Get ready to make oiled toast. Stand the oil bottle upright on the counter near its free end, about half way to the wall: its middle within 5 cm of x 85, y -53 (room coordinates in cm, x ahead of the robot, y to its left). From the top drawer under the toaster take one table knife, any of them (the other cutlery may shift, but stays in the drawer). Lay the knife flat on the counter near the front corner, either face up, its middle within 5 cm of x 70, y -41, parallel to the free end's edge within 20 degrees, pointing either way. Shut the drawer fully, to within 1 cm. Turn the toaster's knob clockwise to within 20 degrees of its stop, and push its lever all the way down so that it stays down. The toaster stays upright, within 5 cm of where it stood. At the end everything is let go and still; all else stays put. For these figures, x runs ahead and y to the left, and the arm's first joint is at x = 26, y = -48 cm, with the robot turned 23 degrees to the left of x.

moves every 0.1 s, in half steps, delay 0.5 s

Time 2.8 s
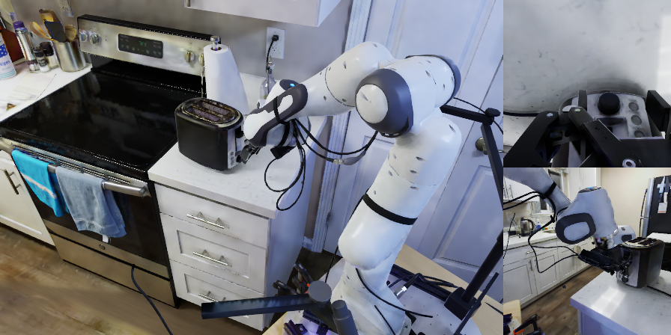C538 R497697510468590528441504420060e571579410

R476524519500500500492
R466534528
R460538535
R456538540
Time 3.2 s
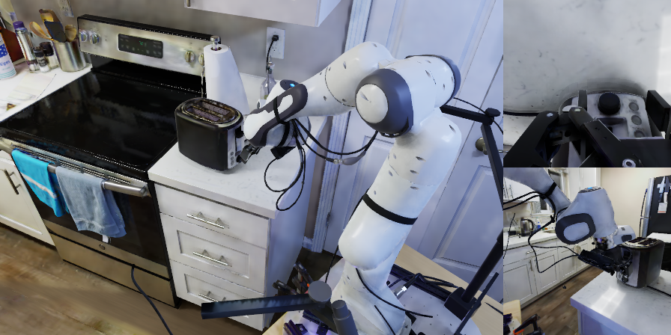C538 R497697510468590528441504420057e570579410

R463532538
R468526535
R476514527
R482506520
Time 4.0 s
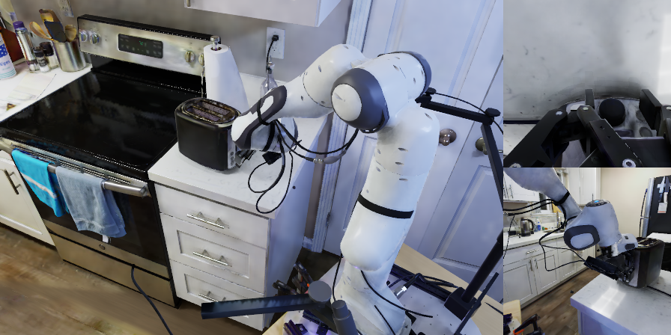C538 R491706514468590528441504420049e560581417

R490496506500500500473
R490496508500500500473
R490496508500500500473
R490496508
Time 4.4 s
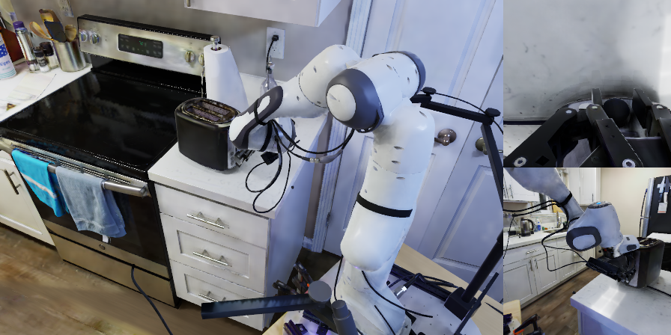C538 R490706515468590528441504420028e559582419

R490496508
R490496508
R490496508
R494494507487500511490
R496492507474502522490
R494492507461502529490
R494492507454502533490
R494492507453502535490
R496492507453502535490
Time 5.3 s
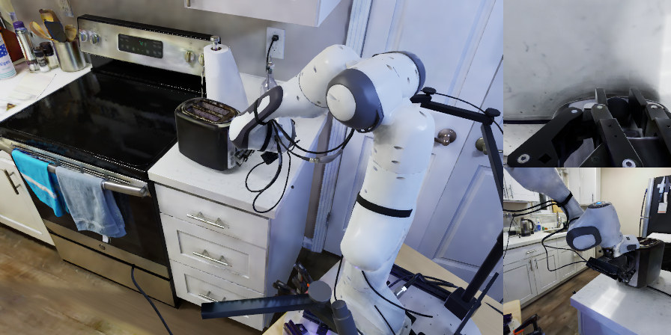C538 R490706515466590526440501420028e559582419

R496492507453502535490
R496492507453502535490
R496492507453502535490
R498492508453502535490
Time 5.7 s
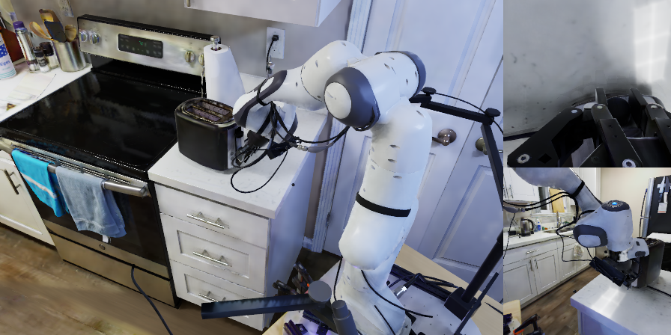C538 R490706514454588510441478422028e558583422

R497492510453502535490
R497492510453500535490
R497492510453500535490
R497492510453500535490
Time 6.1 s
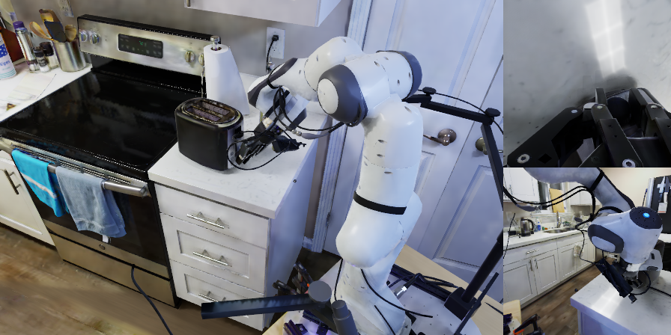C538 R489706514437577488448447433028e556586429

R499494510466500526490
R499494512479500515490
R501496513490498506529
R501496513495500503529
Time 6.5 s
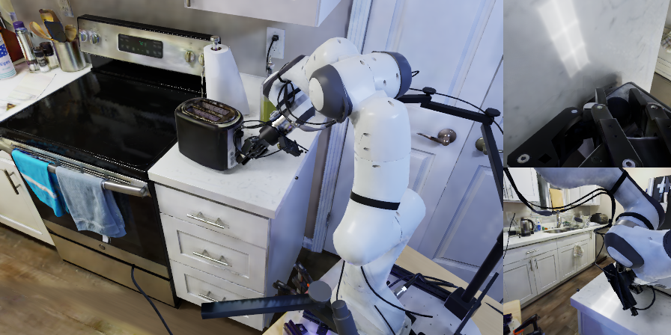C538 R489705513425561473458425449028e555590438

R501496513498500501529
R502496509498500501520
R502496501496500501511
R501496496
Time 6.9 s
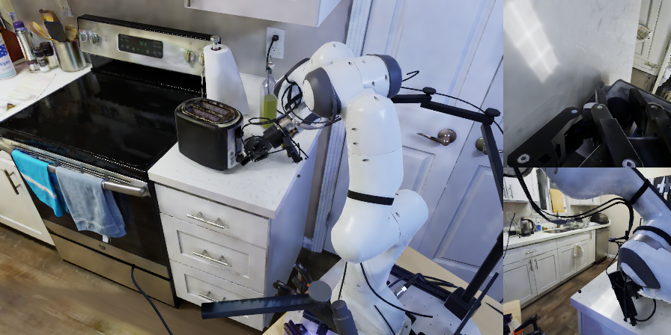C538 R489705513420551467465417457028e553594444

R500496494
R500498494
R499498496
hold
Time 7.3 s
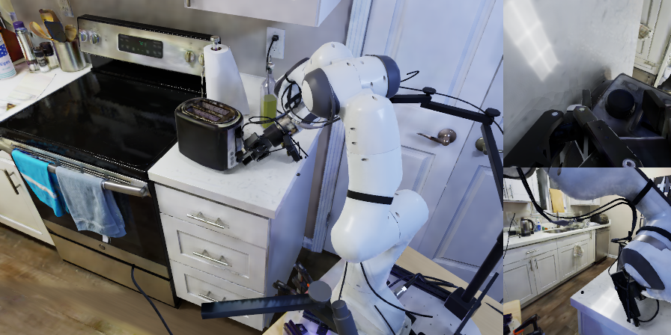C538 R489705515420551468465417456057e553595445

hold
hold
hold
R525490498
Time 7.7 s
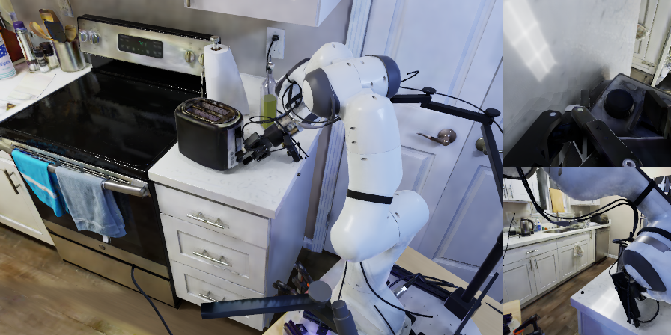C538 R489704515420550467466416457057e554595446

R544482497
R546480498
R543476495510500492500
R536476491520498487500
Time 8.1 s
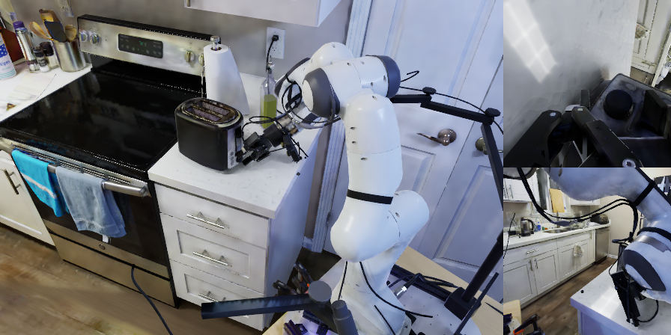C538 R489704515420550467465416458057e554595446

R521478483530498479500
R512480476538500473500
R506482470543500470500
R505482466545500471500
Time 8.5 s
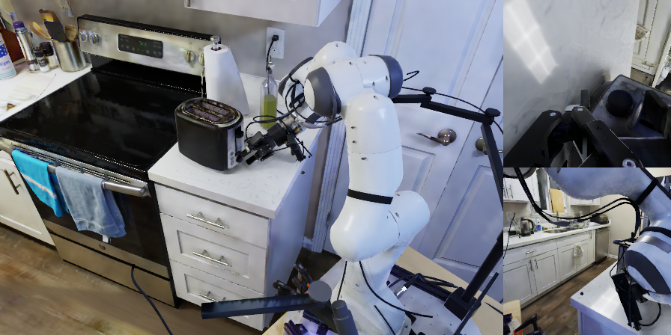C538 R494703516420550467465416458057e555594445

R506484462545500471500
R510486463543500470500
R512488464544500468500
R512488464544500468500
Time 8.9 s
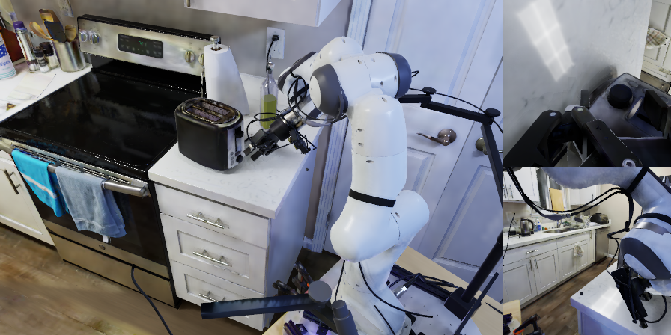C538 R496702517428564474456428446057e558590438

R512488464545500471500
R512488464545498471500
R514488464545498471500
R515488467543498470500
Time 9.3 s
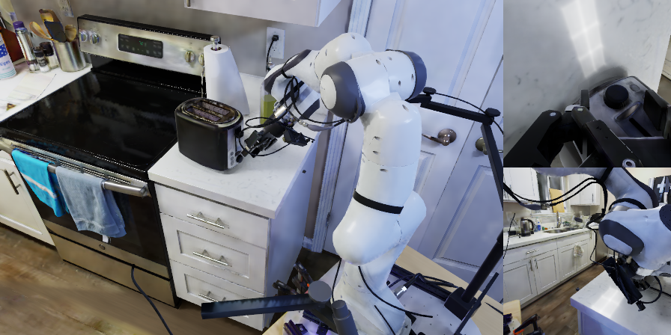C538 R495700515439578489447449432057e561584427

R515486467545498471500
R514486469545498472500
R514490471532498482500
R515494473519498491500
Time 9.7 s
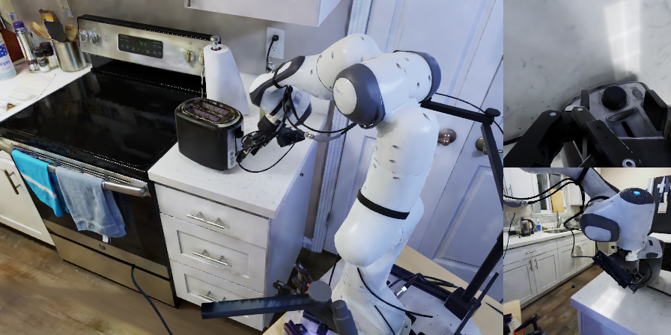C538 R495699514453588507441474423057e564581418

R519496482509500496500
R521496489506500500500
R517496490
R513498489
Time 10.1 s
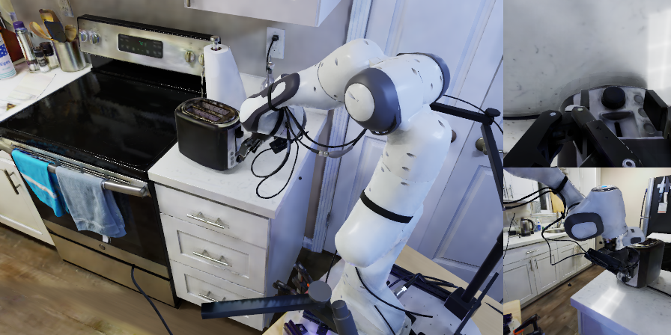C538 R495697512467591525440500420057e567580412

R512498487
R507498489
R504498493
hold
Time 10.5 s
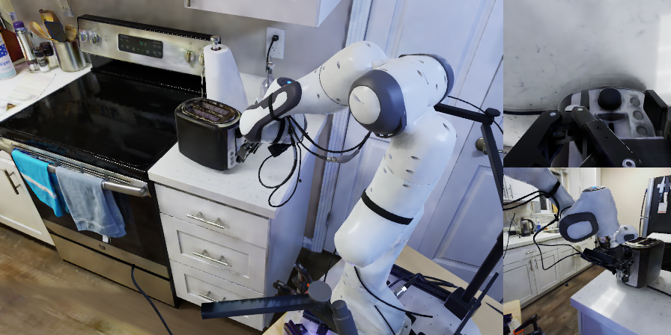C538 R496697511468591527440502420057e568579410

hold
R497500503
R497502503
R497502503
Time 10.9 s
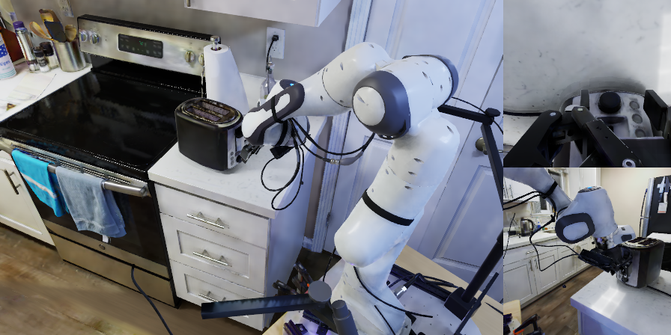C538 R497697510468590528440503420057e569579409

R497502503
R497502503
R497502503
R497502503
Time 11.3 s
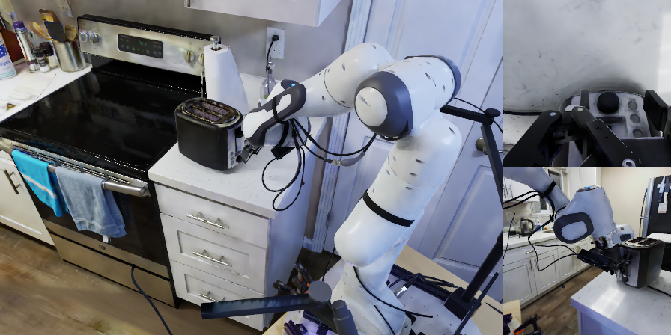C538 R497696509467590528440504420057e570579408

R497502503
R497502503
R497502503
R497502503
R497502503
R497500503
R497500503
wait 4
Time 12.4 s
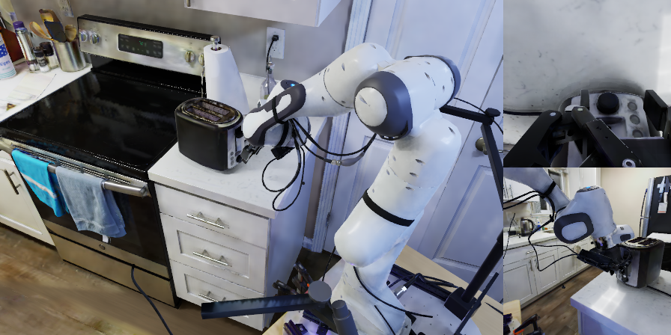C538 R497697509468590528440504420057e569579408

hold
R495504503500500500492
R490510508500500500492
R479524517500502500495
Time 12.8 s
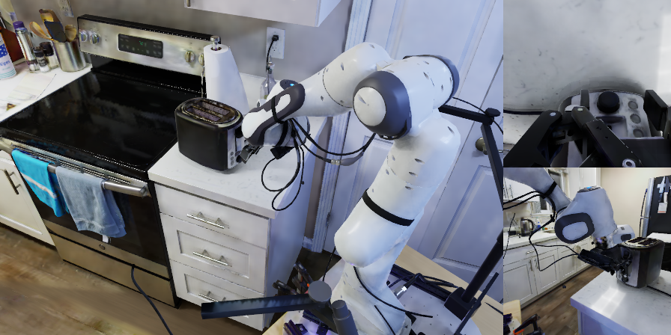C538 R497697510468590528441504420057e569579409

R471532523
R471534523
R473534524
R477528523
R480522520
R485516517
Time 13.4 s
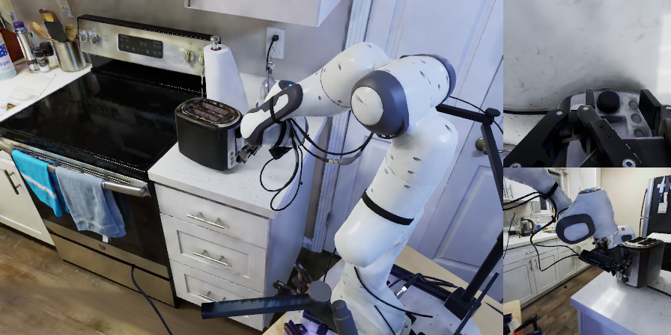C538 R495698511468590529440504420048e567580411

R486514513
R487514511
R487512509
R490508508
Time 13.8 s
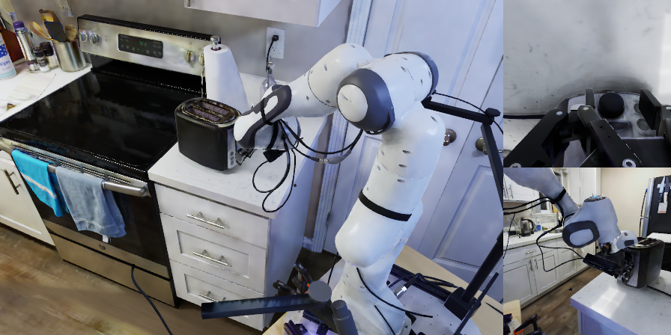C538 R492703514468590528440504420048e562581416

R492504506
R495502503500500500460
R498500501500500500460
R498498501499500502460
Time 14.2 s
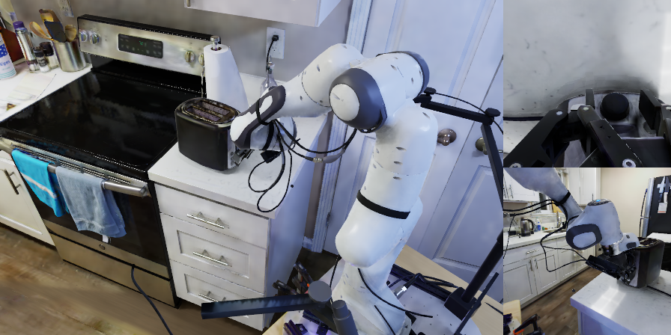C538 R490705515468590528440504420048e559582418

R497498503499500502465
R495498503499500502471
R495498503500500500471
R495498503500500500471
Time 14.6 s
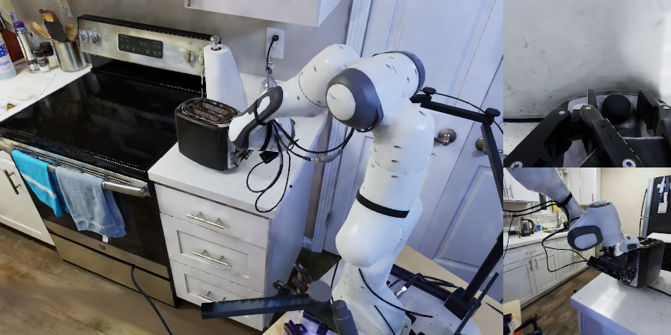C538 R489706515468591528440504420035e559582419

R497498503
R497498503
R495498503
R495498503
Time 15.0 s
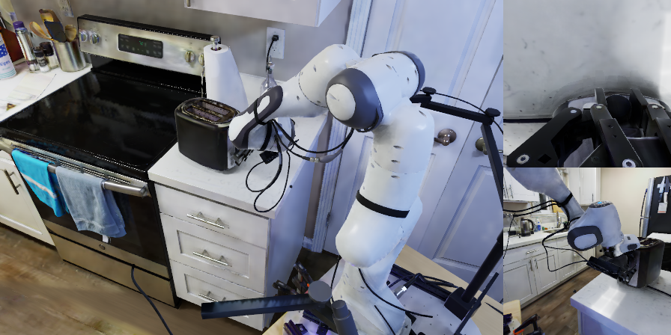C538 R490706516468591528440504420029e559582419

R499496502487502511490
R501494502474502520490
R501494502461502529490
R499494502456502534490
R501494502455502536490
R501494502455502536490
R501492502455502536490
R501492502453502535490
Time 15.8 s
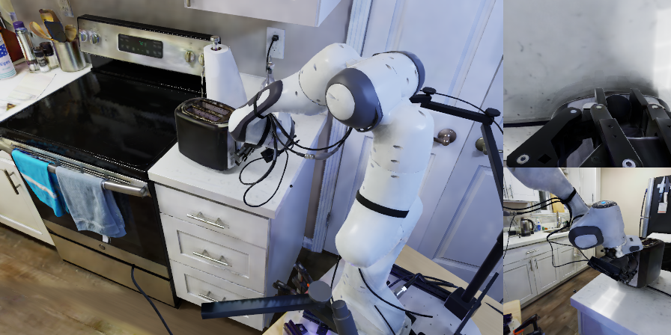C538 R489706515462590520440492421029e559582420

R501492502453502535490
R501492502453500535490
R501492502455500536490
R503492505455500536490
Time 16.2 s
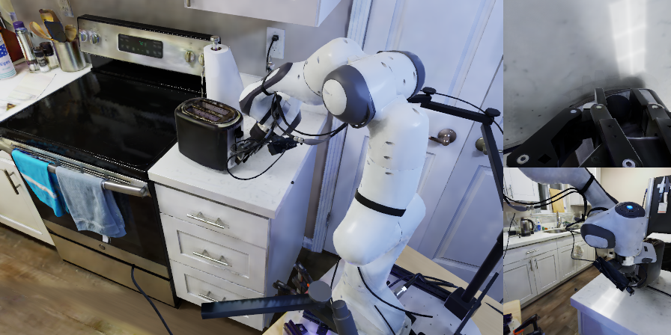C538 R489706515446584500443463427029e558584425

R503492505455500536490
R503492505455500536490
R500500500500500500490
R500500500500500500490
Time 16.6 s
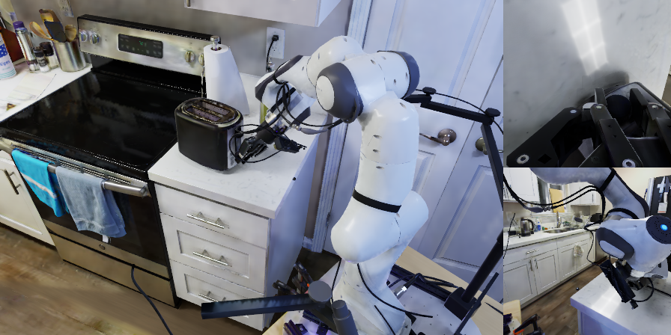C538 R488705514432571483450438439029e558587433

R499502498506500493490
R501498496
R502498499
R502498499
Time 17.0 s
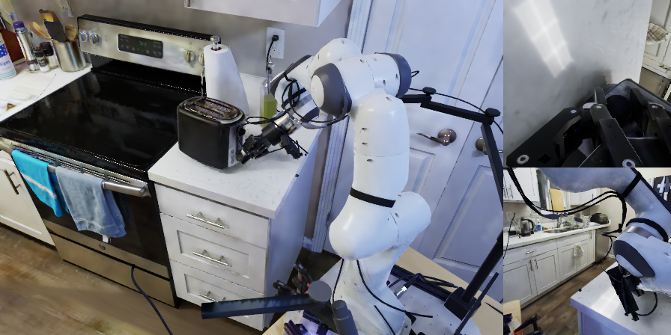C538 R489704514422556471461421452029e557591441

R502496499501504498519
R502496499501504498519
R502496499501504498519
R503496495499502498512
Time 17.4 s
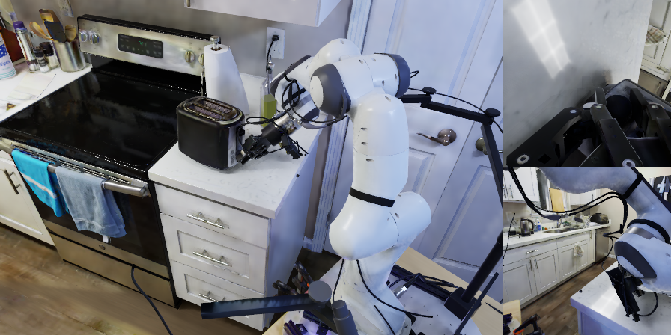C538 R488704514424558472461423449029e557591441

R502496492
R503496490
R503496490
R503496490
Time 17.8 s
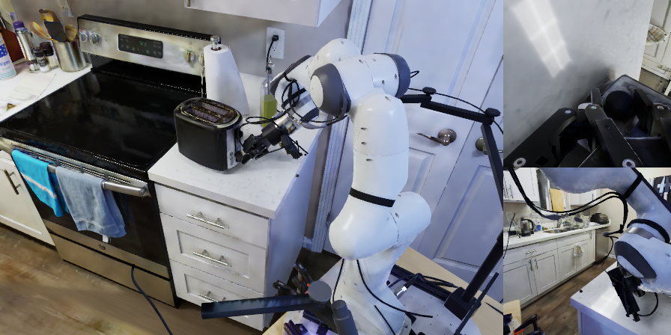C538 R488705515423558473460424449047e557591441

R503498490
R504500491
R504502493
R503502497
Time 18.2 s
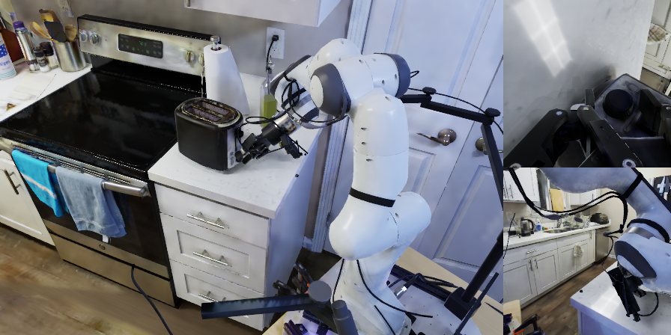C538 R488704515423558473460424449048e557591441

R529492491
R555482486
R568470485508500502500
R571458484513502506500
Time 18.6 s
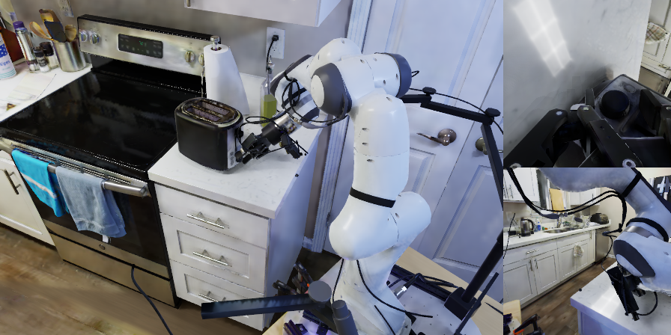C538 R488704514423558473459423450048e557591440

R550450484527504509460
R531450485538504512460
R512450487548506515460
R499450489552508516465
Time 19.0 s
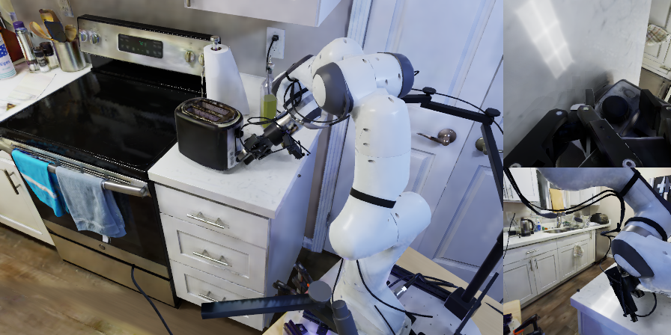C538 R493703513424560474458424450048e559589438

R492452490554508516474
R490452489556508517484
R492452492556508515493
R494452492558508515500
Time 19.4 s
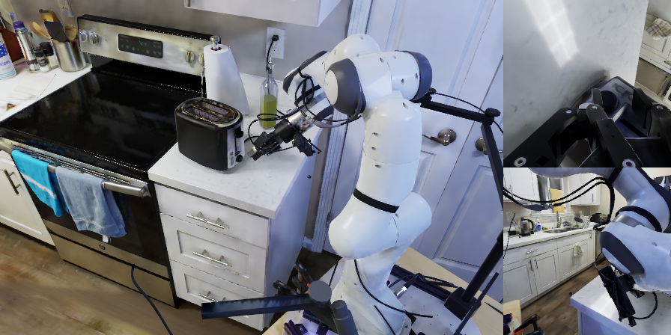C538 R499697512422560484458430442026e564584429

R493450494558508515500
R495450495558508515500
R495448497557508513500
R494448498557508513500
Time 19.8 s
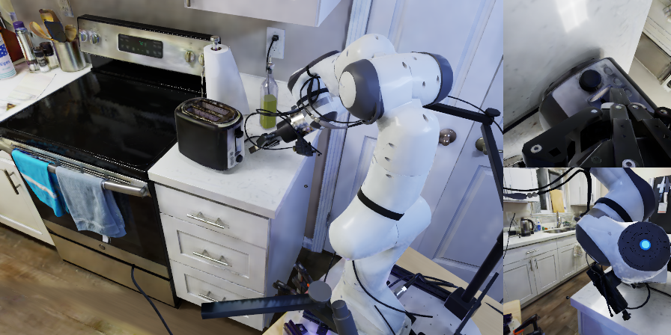C538 R497690512417556503459444428000e569581418

R494446500559510511500
R494446500559510511500
R494446500559510511500
R493446502559510511500
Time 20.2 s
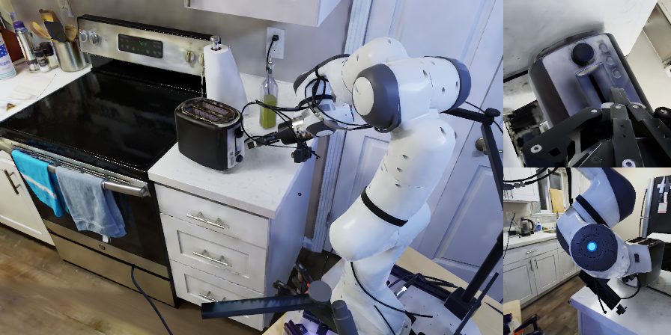C538 R496684511414546521459461418000e573579409

R485448510551508509500
R476448519545506510500
R471454523531502506500
R472464528522502504500
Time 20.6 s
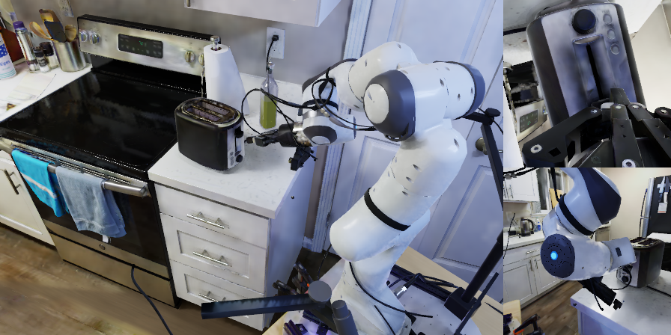C538 R495677510413532538455482412000e576579402

R474470528516500502500
R475472533514500504500
R474474537512500503500
R473476538512502501500
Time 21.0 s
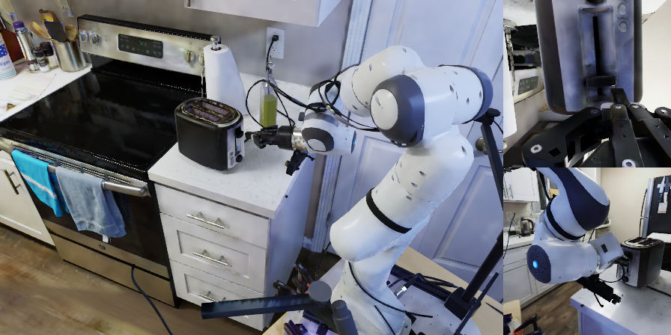C538 R493673510414522545453495412000e577579400

R473480538510502501500
R478488536510500501500
R483494535509500498500
R487496534509502498500
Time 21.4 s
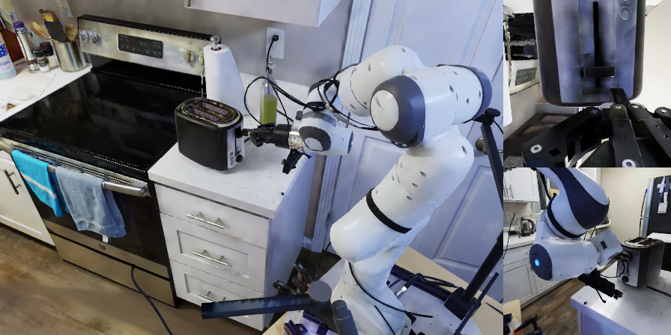C538 R491670511413521545453496412000e577579399

R487496532509502498500
R487496532509502498500
R488496530509502498500
R488498528506500500500
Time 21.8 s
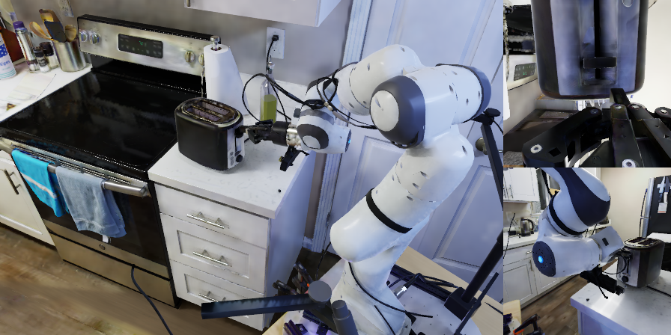C538 R490669512413519546453497412000e576579400

R491500520
R493500511
R497500503
R499496498
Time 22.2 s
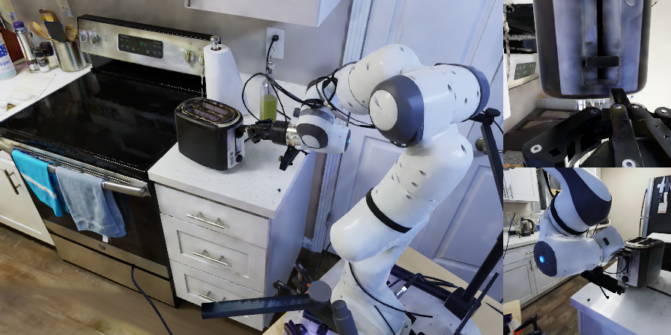C538 R489668513413519546453499412000e576579401

R502494494
R503494495
R503496495
R503496495
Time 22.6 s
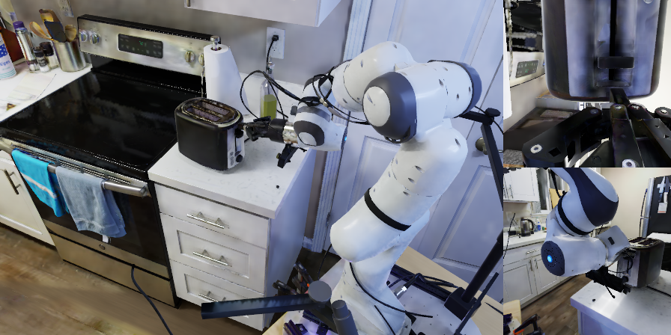C538 R488669516414519547453500412000e574579403

R505496495
R505498495
R505498495
R505498495
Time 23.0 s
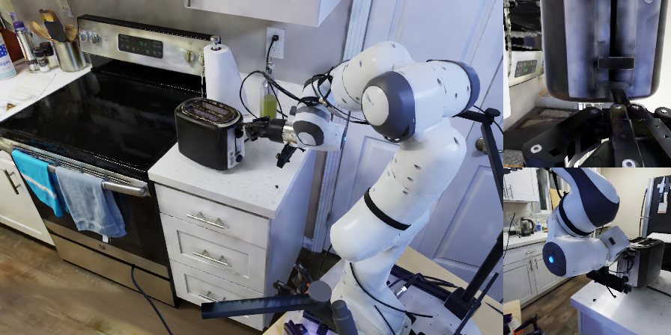C538 R487669516413518546453500412000e574579404

R505498495
R505498495
R505498497
R504498499
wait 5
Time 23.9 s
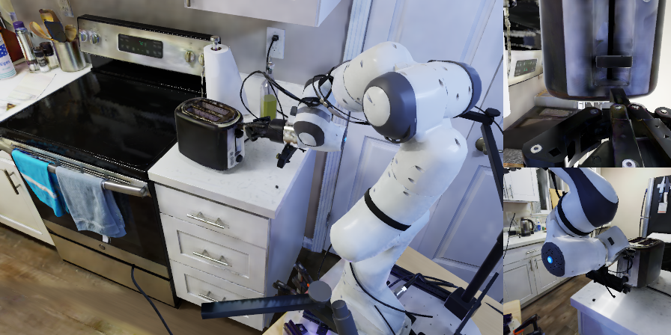C538 R488668516413518546453500412000e574579403

R498508499
R498516499497500497500
R498540501493500496500
R497560503489500495500
R495582505485500494500
R494594509483500493500
R491600510483500493500
R491600512483502493500
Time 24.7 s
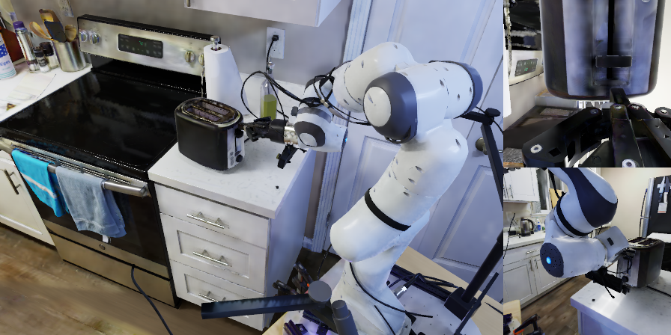C538 R488670515413519546453499412000e574579404

R490584514485502494500
R490578516487500493500
R490572516489500493500
R490566516491500494500
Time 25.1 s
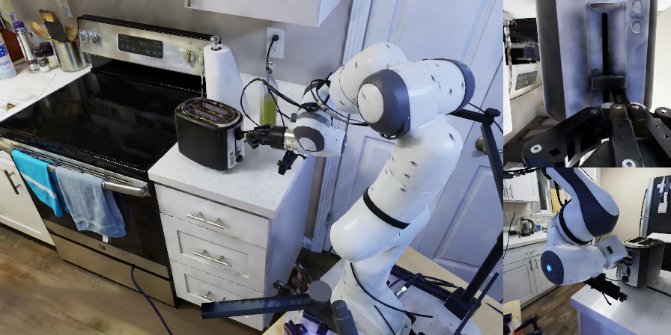C538 R489679514414523545453495412000e571579408

R492572514491500494500
R493574513494500492500
R494576513494500492500
R494570513494500490500
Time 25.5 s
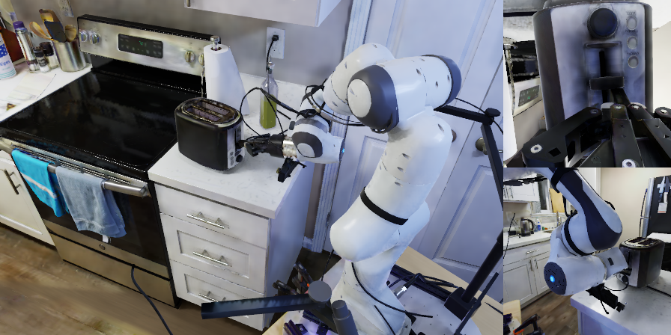C538 R488686514414525544453491412000e569580413

R495568511496500491500
R495566511496500491500
R495566511498500491500
R495562511498500491500
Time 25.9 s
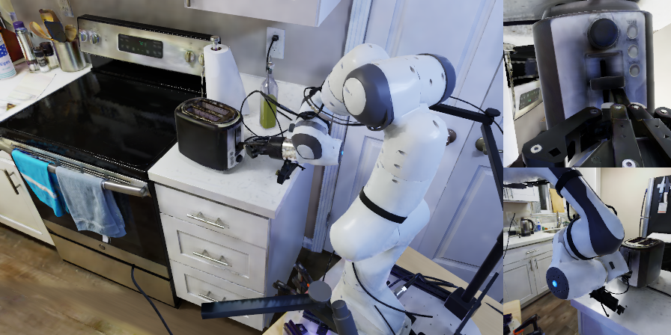C538 R488688515414525544453490412000e567580416

R495562511496500491500
R497562510497500489500
R497564510497500489500
R497564510497500489500
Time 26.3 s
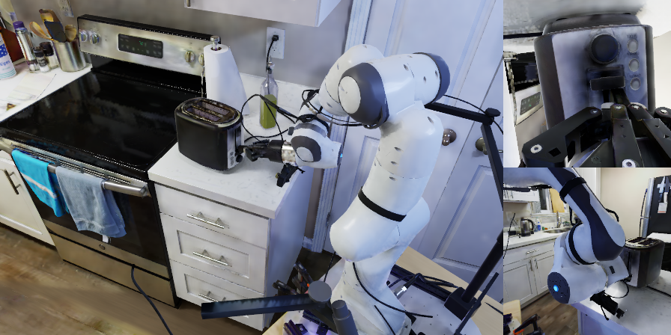C538 R488691515413525543453489412000e566581418

R497564510495500488500
R497564510495500488500
R498564508495500488500
R498564508495500488500
